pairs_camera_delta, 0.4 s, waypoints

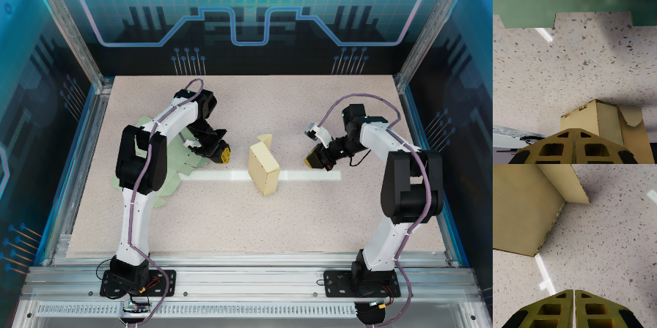R 187 -9 997, -70 31 65, 45 -52 73, 0. L -66 -11 1029, 49 66 58, 49 -75 44, 0. Camera 946, 0 -50 -86

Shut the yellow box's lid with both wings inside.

R: position x=-2 y=-13 z=+5 rotation rx=+4.5 ry=-0.2 rz=+0.1 | L: position x=+0 y=-1 z=+0 rotation rx=-0.6 ry=+0.5 rz=+0.1
